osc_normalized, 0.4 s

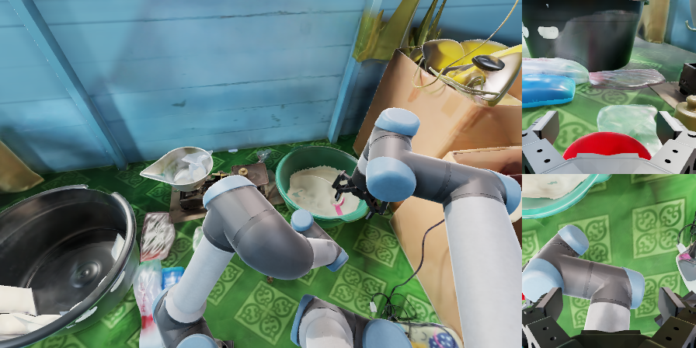R 326 -216 440, -4 3 -100, -68 -73 1, 85. L 404 119 117, 5 98 -19, 100 -5 2, 85. Camera -43 71 1008, 66 -4 -75, -4 -100 1

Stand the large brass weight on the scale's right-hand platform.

[0.000, 0.000, 0.000, 0.000, 0.000, 0.000, -1.00, 0.001, 0.134, 0.056, -0.588, -0.091, 0.054, -1.00]
